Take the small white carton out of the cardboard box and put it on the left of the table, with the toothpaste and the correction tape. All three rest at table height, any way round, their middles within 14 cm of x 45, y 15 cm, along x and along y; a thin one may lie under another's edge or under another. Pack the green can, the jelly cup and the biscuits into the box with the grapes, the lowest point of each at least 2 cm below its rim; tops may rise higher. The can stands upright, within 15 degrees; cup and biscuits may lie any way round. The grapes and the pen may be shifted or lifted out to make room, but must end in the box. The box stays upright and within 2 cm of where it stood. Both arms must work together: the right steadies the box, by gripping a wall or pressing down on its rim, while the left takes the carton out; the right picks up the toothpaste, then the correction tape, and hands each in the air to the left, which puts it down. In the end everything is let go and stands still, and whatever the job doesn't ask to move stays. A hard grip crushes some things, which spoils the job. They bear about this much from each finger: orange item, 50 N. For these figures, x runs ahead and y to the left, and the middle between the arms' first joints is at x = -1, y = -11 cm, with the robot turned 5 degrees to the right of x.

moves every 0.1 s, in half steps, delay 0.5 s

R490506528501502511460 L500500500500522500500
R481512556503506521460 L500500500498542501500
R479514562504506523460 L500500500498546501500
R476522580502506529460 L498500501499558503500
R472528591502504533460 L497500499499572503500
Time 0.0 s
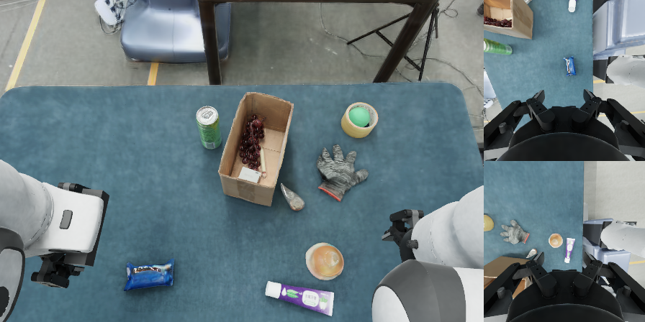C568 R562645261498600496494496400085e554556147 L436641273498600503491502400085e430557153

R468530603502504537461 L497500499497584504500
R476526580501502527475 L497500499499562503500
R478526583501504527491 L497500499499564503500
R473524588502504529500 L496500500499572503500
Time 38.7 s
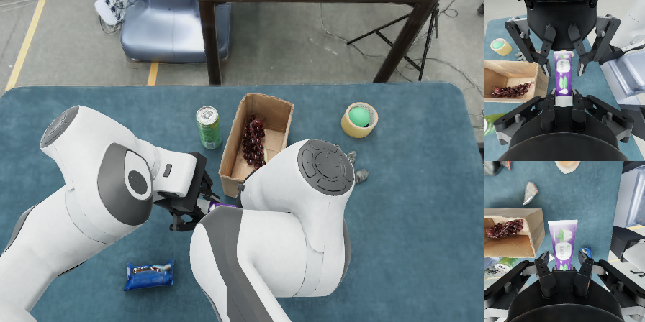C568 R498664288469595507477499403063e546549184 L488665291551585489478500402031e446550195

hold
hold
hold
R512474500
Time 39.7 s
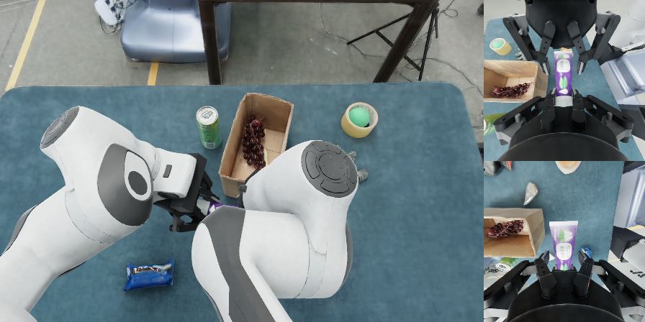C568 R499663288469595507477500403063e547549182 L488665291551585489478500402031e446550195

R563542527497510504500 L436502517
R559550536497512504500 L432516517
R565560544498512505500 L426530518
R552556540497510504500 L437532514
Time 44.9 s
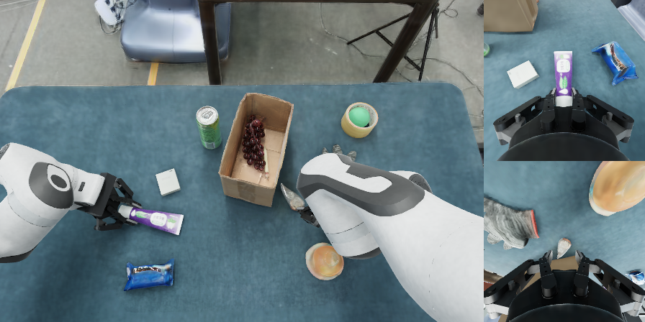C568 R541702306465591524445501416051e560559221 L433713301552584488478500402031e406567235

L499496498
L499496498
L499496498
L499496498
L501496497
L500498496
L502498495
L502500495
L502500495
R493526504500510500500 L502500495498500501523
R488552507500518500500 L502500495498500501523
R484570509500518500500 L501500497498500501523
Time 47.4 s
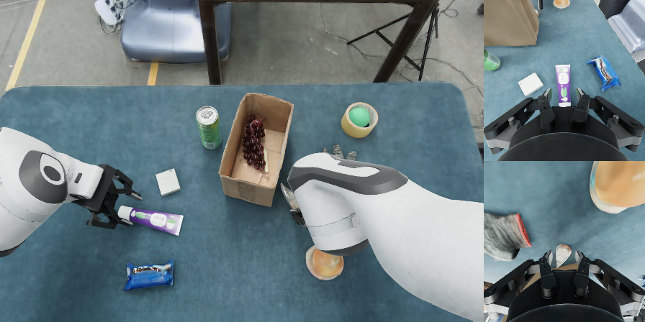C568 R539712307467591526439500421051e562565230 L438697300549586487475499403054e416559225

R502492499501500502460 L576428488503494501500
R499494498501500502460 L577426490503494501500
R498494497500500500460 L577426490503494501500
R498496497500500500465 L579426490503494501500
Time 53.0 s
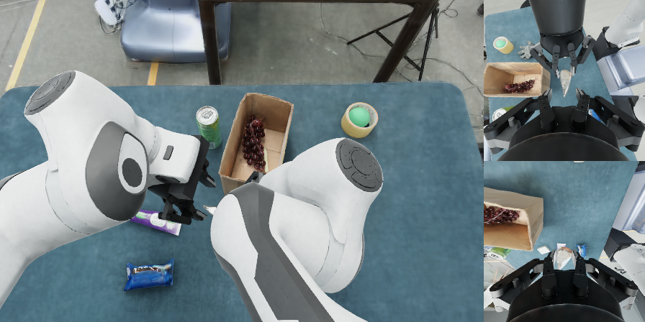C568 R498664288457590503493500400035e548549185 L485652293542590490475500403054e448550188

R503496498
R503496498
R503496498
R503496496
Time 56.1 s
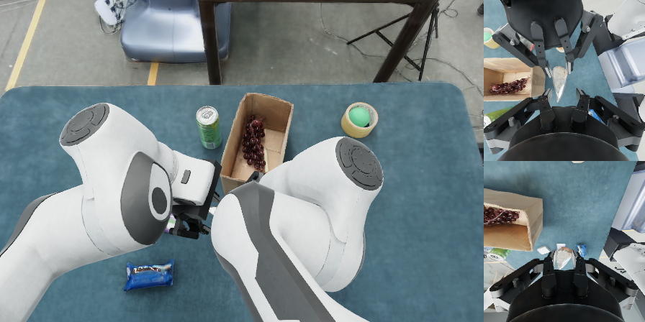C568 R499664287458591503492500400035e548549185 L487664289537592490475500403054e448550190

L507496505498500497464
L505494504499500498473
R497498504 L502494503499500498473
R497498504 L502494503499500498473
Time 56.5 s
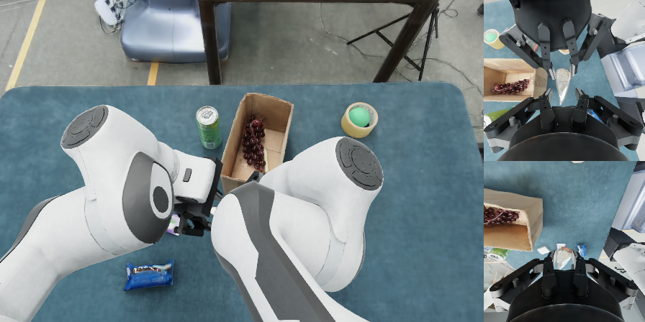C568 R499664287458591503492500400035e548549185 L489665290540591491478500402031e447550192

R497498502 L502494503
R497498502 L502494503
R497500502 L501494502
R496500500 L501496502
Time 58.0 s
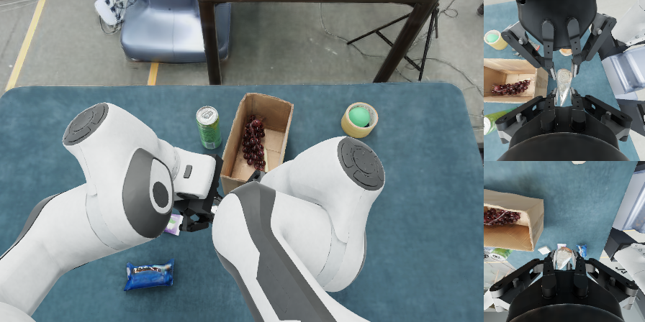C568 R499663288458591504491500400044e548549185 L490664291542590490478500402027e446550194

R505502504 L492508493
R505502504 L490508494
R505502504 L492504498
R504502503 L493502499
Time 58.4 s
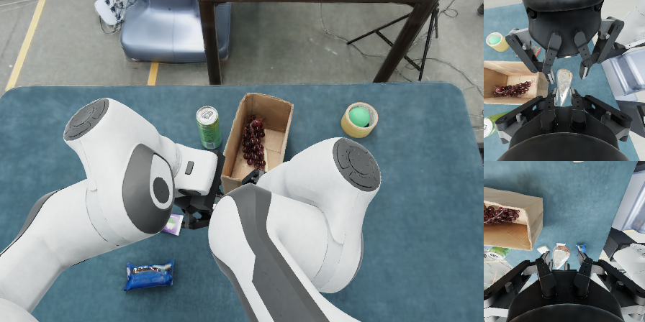C568 R498663287458591504492500400061e548549185 L491663292543590490478499402027e446550194

R503502501 L494500501
L495500503
L496498500
R515476498 L496498500
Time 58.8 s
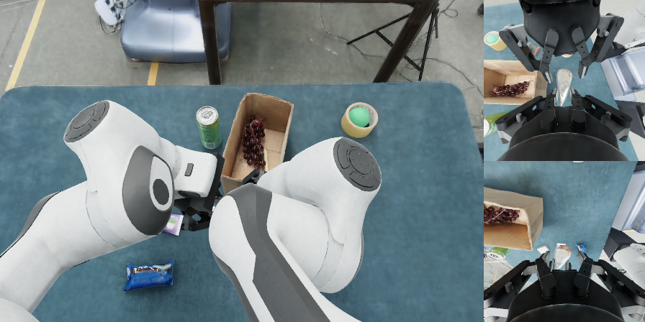C568 R498663287458591504492500400061e548549185 L491665290543590489478498402027e446550194

R529450498 L496498497
R532442496 L496498497
R550462484498498488524 L471494505
R566492470497496474524 L446488509
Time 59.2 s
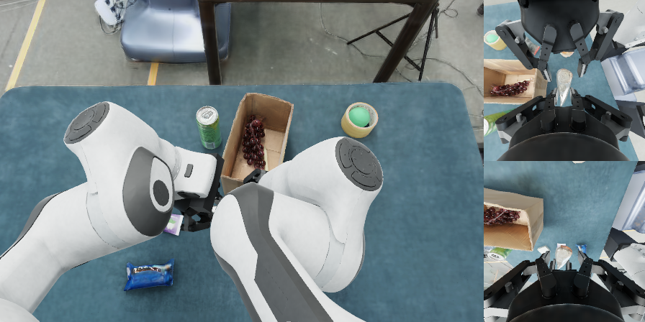C568 R498663287458591504492500400061e548549185 L490665291542590490479499402027e446550194

R571516463496498468522 L429486512
R570538457495500466509 L413498505
R569550455494500464500 L408514494
R571554459496500463500 L405528486
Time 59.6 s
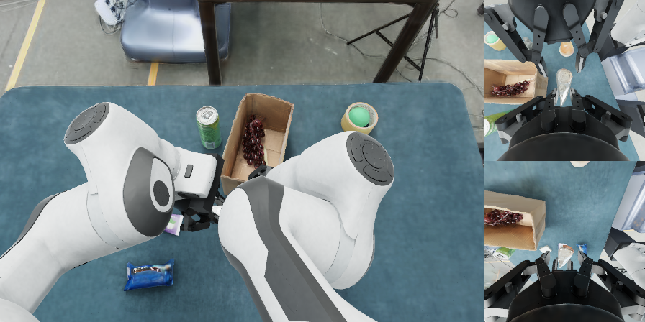C568 R502659289458591505492501400063e548549183 L490665291542590490478500402027e446550194

R554540470500502470500 L429524482
R553540473500502470500 L432530480
R556544473500502468500 L429536480
R563552474501502465500 L422544479
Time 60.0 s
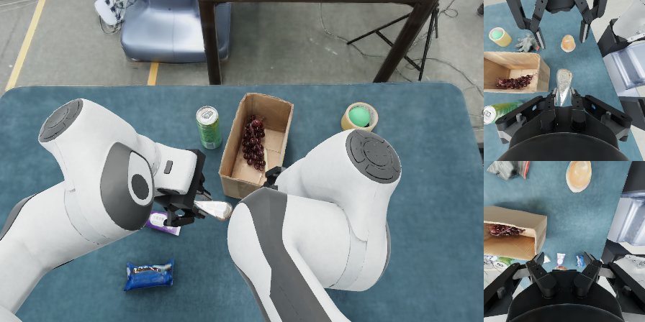C568 R512664285473596501495500400085e548549181 L480665294542590493479502402027e445550194

R552544478501502472500 L434538484
R552548478501502472500 L431542488
R555554479500502470500 L431548490
R561560478500502468500 L423554490
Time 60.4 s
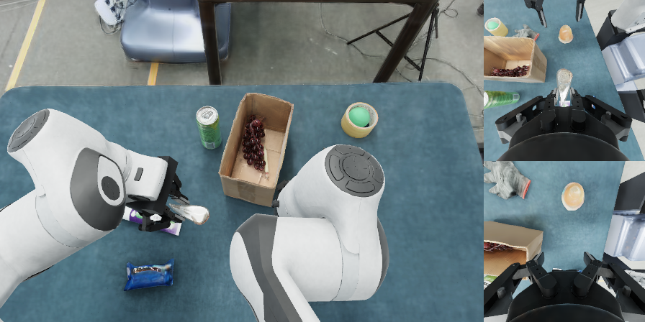C568 R520671281487599500497499400085e547549181 L469669292542590492479501402027e444550195

R548552483500504475500 L439550493
R548554483498504476500 L437554494
R552556483499502473500 L434558493496502497490
R558562481499502469500 L427562492
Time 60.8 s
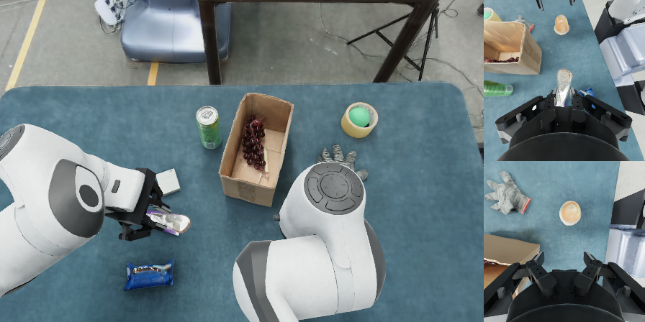C568 R529678278503600500498500400085e546549182 L458674289541591493479501402027e443549196

R545554482501502477500 L440554494495502496490
R537550484501504481500 L437556494494502497490
R535546485499502482500 L434558493494502497490
R541544487500504479500 L427564492495502496490
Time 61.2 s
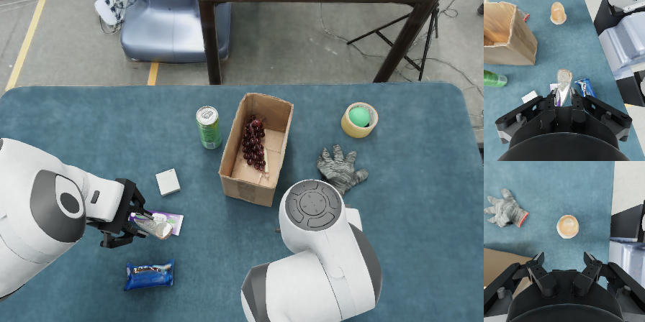C568 R538686275520598500499500400085e546549187 L446681286540591493479502402027e440549199

R532536487500504484500 L440556494495502496490
R519526489500506491500 L437560494494502494490
R512512493499506494500 L434564493495502496490
R509502500500504496500 L427568492495502496490
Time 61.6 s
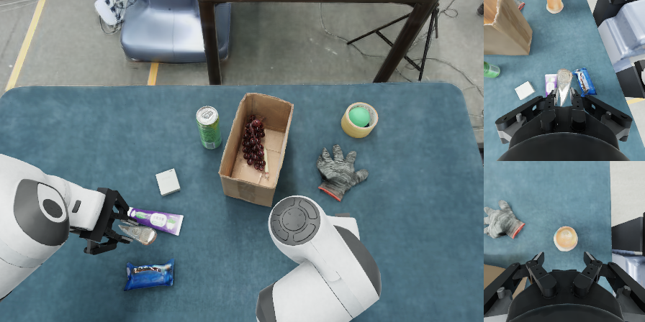C568 R544693273531595500500500400085e548550193 L438686285539592493479502402027e435550203

R510498501502504495500 L441558496495502496490
R510498501502504495500 L454566500494502494490
R510498501502504495500 L469568506494502494490
R508498502500504496500 L476568511495502496490
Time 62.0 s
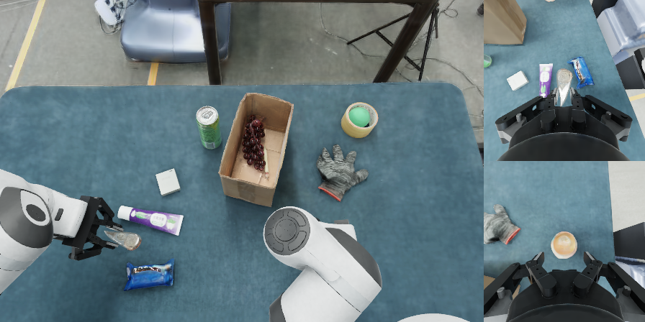C568 R546697271535594500501499400085e550551198 L428692283539592493479502402027e429551208

R505498502 L481566511497500495490
R504498503 L483560510497500495490
L484548509496502493490
L489542509495502496490
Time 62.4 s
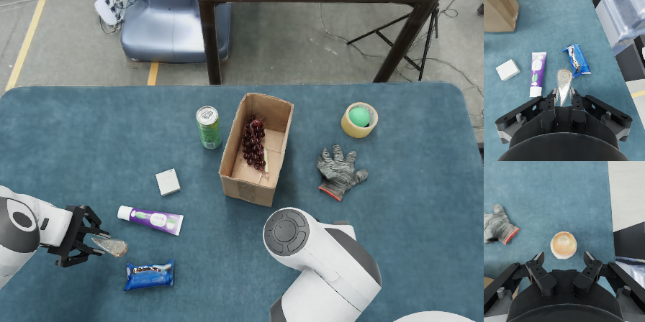C568 R547697271536593500500500400085e550551199 L420699280539592492478501402027e423552212

L491540512495502496490e467526543
L492540511
L497542511
L500544512
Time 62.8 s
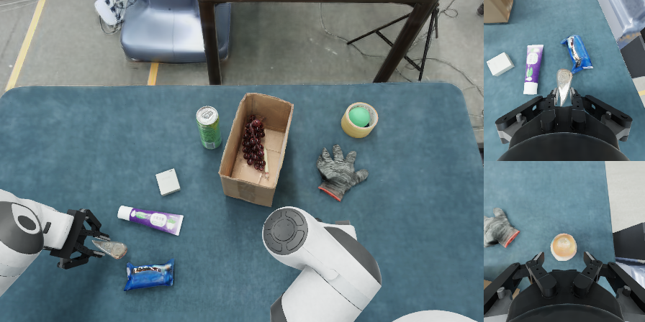C568 R548697271537593500499500400085e550551199 L418705280540592493479501402027e418554217

L502542512
L501536511
L501530511
L500526512
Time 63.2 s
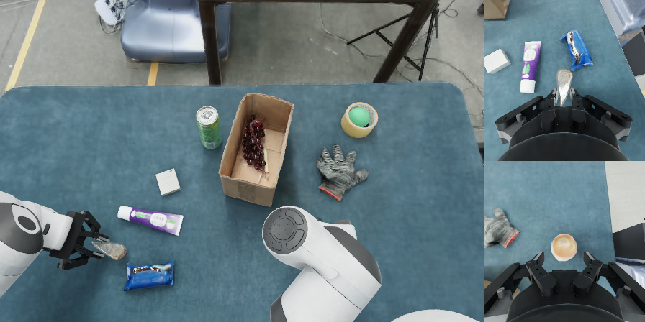C568 R548697271537593499499500400085e550551199 L417708280540591492478501402027e416556219

L500524512
L500522512
L500522509
L502518503
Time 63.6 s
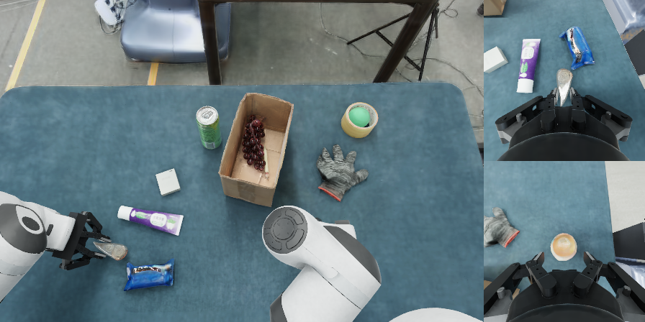C568 R548697271537593499499500400085e551551199 L417710280540591492478501402027e414557221

L501512502
L500506500
hold
L499494498
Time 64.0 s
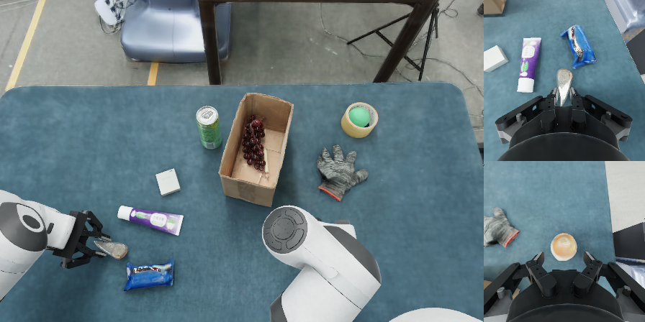C568 R548697271537593499499500400085e551551199 L417711281541591491478501402027e413558223

L499492498
L501492497
L501492497
L501492497
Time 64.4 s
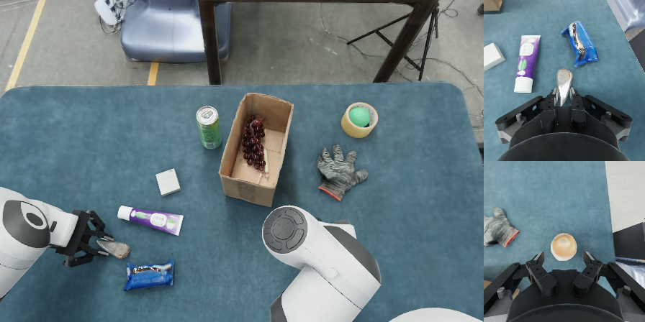C568 R548697271537593499499500400085e551551199 L417714282542590490478500403027e411560225

L501492497
L501492497
L501492497
L501494497
L502494495
L503496494
L503498494
L503500494
L503500496
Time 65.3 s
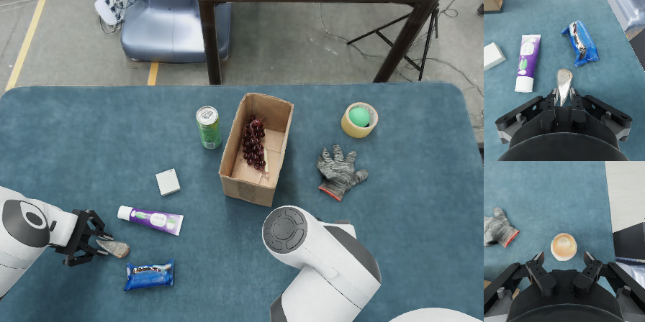C568 R548697271537593499499500400085e551551199 L416713282541591491478500403027e411560225

hold
hold
hold
hold
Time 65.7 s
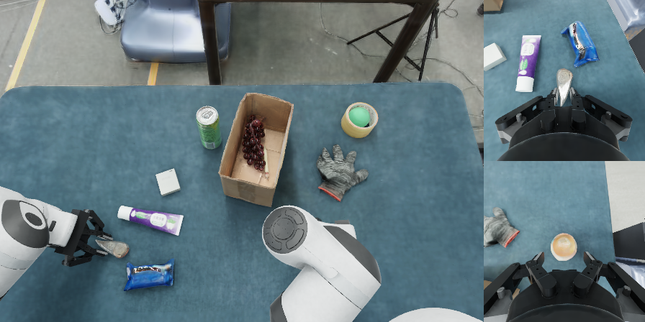C568 R548697271537593499499500400085e551551199 L417713282541591491478500402027e412559225

R509524500 L500500500500500500524
R520546498 L500500500500500500524
R523568496 L500500500500500500524
R521582493497504506500 L500500500500500500515
R511582496496504509500 L501470502
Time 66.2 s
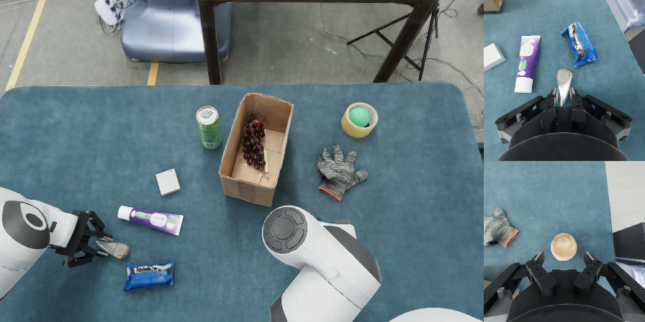C568 R548697271537593499499500400085e551551200 L417713281541591490478500402027e412559225

R504574500497504511500 L502440503
R495556503497502511500 L502432503
R490536506499502510500 L517430523502494503534
R485518506500500509500 L532438537502490508534
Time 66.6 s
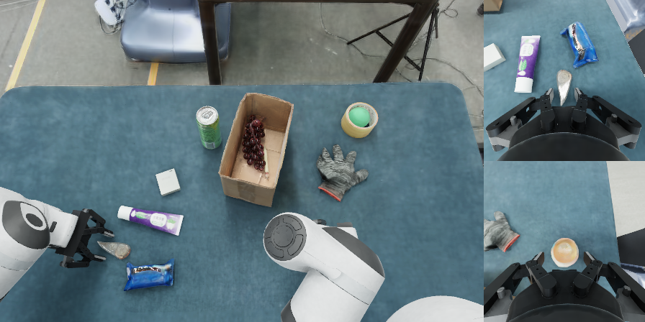C568 R553702271542591502500502400085e555552205 L417713281541591490478500402050e413559224

R485508506501500506500 L550444550500488509533
R487502505 L546464538500490504520
R488502502 L548470546500490504507
R489502501 L549474555501488506500
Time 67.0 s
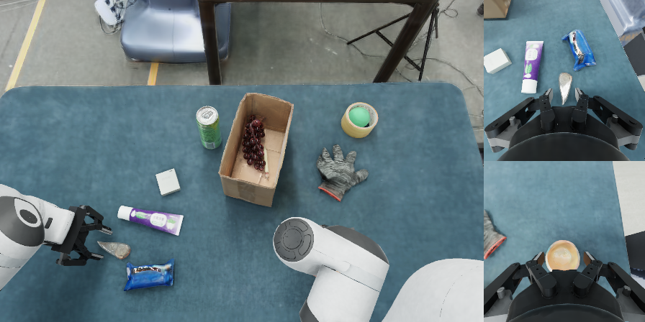C568 R555711270540592499499499400085e562556215 L417705283541591491478500402052e416556220

R491502500 L553474571502486508500
R493502499 L544480563504488507500
R496502497 L544478567504488507500
R498502497 L545478569502488508500
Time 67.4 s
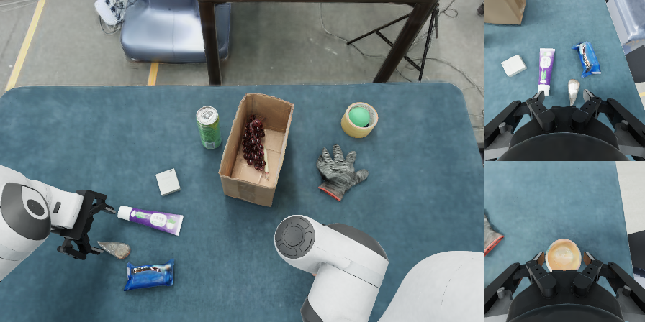C568 R555712271539592499499499400085e563557217 L425698289536593493484498401085e423553216

R498502497 L547476577503486510500
R500502496 L540482567504488507500
R500502496500500500460 L546484571504488507500
R500502496500500500460 L547486572502488508500
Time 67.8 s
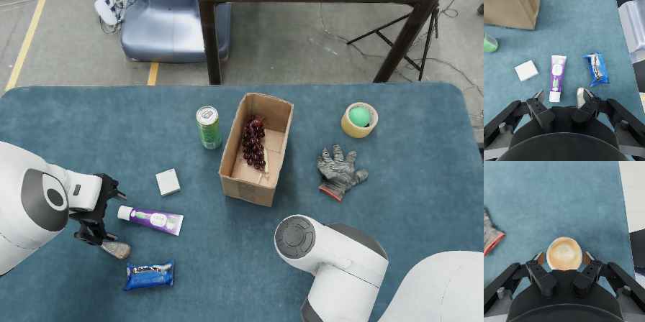C568 R554712271537593500499500400085e563557217 L432694296533594495490498400084e425553216

R501502497500500500460 L553484580500486509500
R501500497500500500460 L546492571500490504500
R501502497500502500460 L551494575502488503500
R501502497500502500460 L553498578499488503500
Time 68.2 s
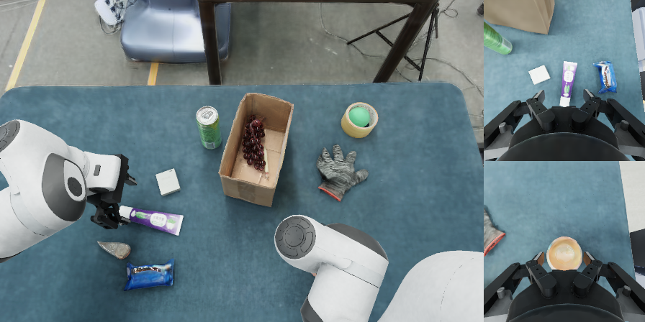C568 R554712271537593500499500400074e563557217 L439689305527596498498499400084e428553216

R501502497500502500460 L557498587498486505500
R501502497 L547504577497490502500
R501502497 L550504578497488502500
R501502497 L548504579495488503500
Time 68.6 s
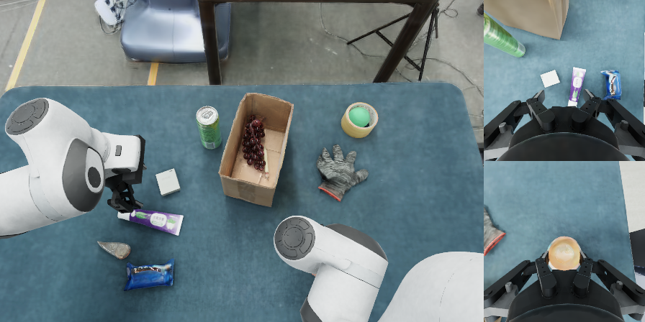C568 R553712271537593500499500400060e563557216 L445685312521598501503500400084e429553217

R501502497 L552500586493486504500
R501502497 L545504573494490501500
R501480497 L547504577493488504500
R502458499 L546504580493488504500
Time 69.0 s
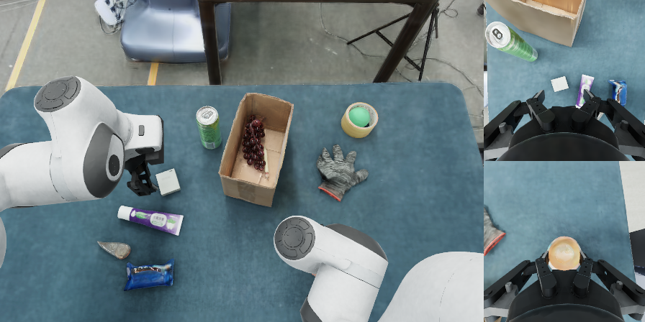C568 R553712271537593500499500400060e563557216 L453681321516599503510502400084e430555221

R502438499 L553502587492486507500
R505436502 L544506576493490504500
R520418516503492501490 L546506580494488506500
R532408528502490503490 L547508581492488507500
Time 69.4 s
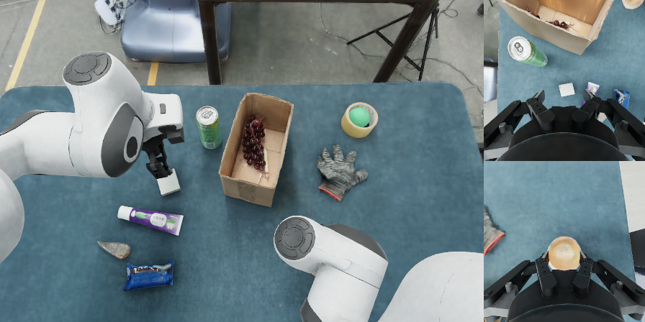C568 R553712271537593500499500400060e562556216 L461677329512599504516502401084e431557226

R539400538503488505490 L551504588493486508500
R539414533504490503490 L543510577494490506500
R539420538505488504490 L541512573493490504500
R539426545502488508490 L536516569493490504500
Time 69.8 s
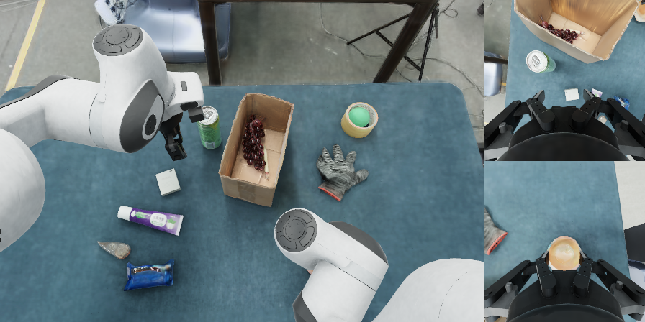C568 R551707272535594497497499400060e559554211 L468673338507600504522502403084e433560232

R542426555501486511490 L534514570492490507500
R539436549500488509490 L527518561494492506500
R537434555501488511490 L519524547495496503500
R535432556500488512490 L508530535
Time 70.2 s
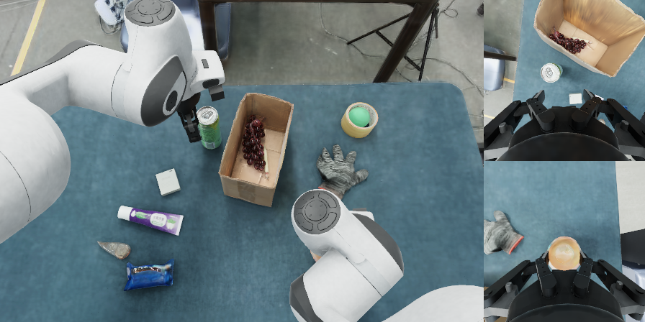C568 R555695278530595499501499400060e554551201 L476669347503600503529502404084e436565239

R537424559498488513490 L500532525
R532434546498490508490 L496530521
R532430549496488509490 L496528518
R530428550495488512490 L498526517
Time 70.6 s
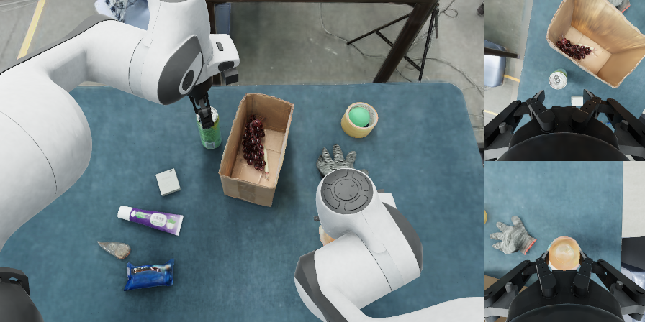C568 R560688285524597501505500400060e553550198 L480667352500600502533502406084e438569243

R531422556494486515490 L500526516
R526436547496488514490 L501520513
R525436550496488514490 L502512508
R522440552495488516490
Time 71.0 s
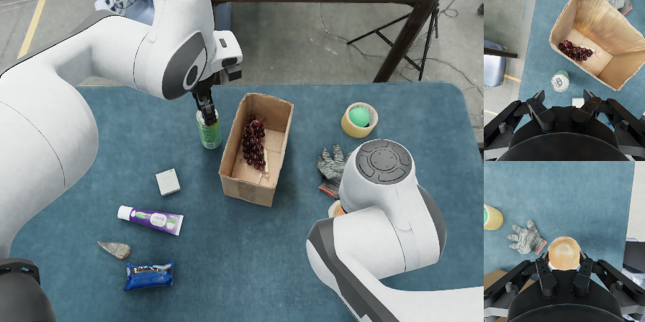C568 R564681294518598502508501400060e554550197 L480668353500600502533501406084e439571245

R518442554495488516490 L500494500
R516448553495488516490 L498490497
R509462541496490514490 L498492497
R505470534495490512490 L497494495
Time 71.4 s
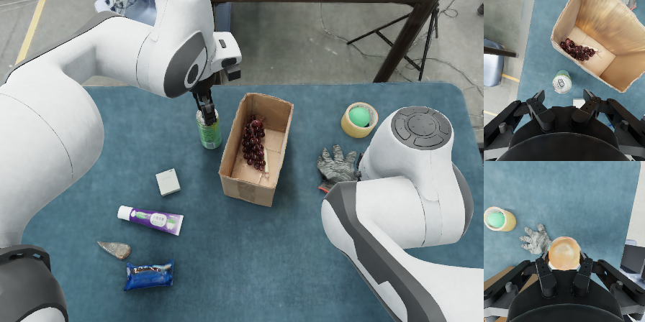C568 R570671302512599503513501401060e556550198 L480672355500600500534500406084e439573248

R502472529495490512490 L496496493
R500470525495490512490 L496496493
R501470522495490512490 L496496493
R502470520497492511490 L496496493
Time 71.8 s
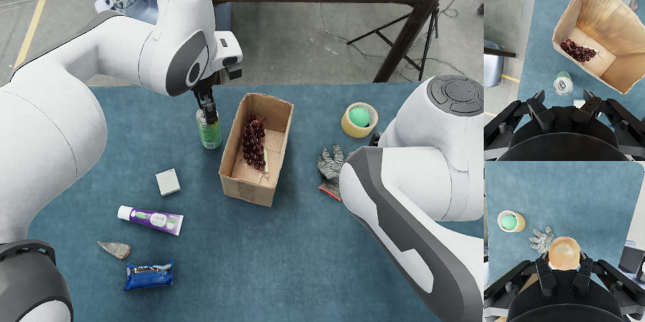C568 R573665308508600502515501401060e558551200 L480671356500600500534500406084e439574248

R501472518497492511490 L496496493
R498472517497492511490 L496498493
R498472517497492511490 L497500495
R497474515499492510490 L499500494
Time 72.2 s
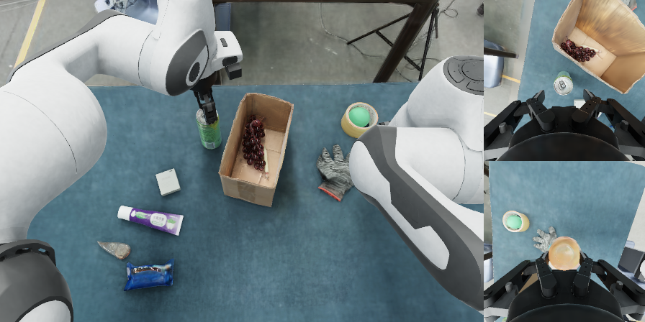C568 R575663311505600501517500401060e560551202 L480671356500600500533500406084e439574248

R495478512498492508490 L500502496
R494482506498492508490
R492484502497492506490
R492486502497492506490
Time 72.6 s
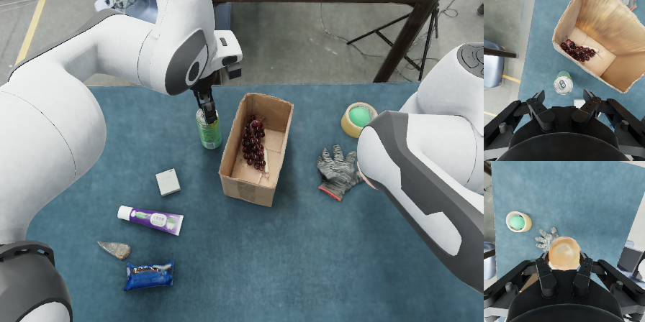C568 R576661313503600501518500402060e561552203 L480671355500600500533500406084e439573248

R492484502498494505490
R493486504498494505490
R495490503
R496494500
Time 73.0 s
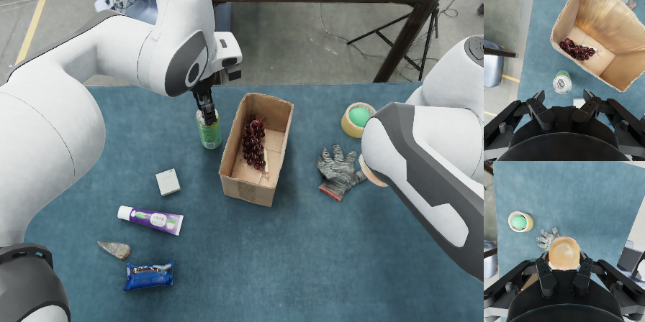C568 R576660315502600501518500402060e561552204 L480671355499600500533500405084e439573247

R496500500
hold
hold
hold
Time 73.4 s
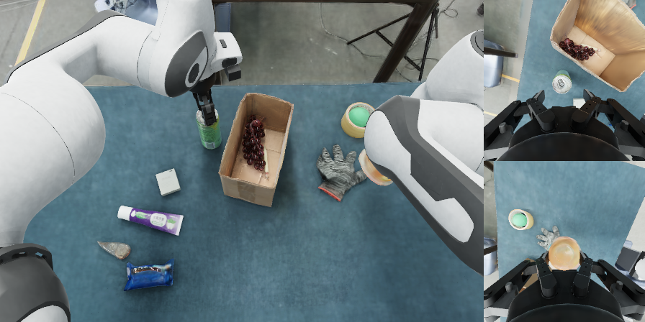C568 R576658315500600500521500402060e561552204 L480671355499600500533500405084e439573247

hold
hold
hold
hold
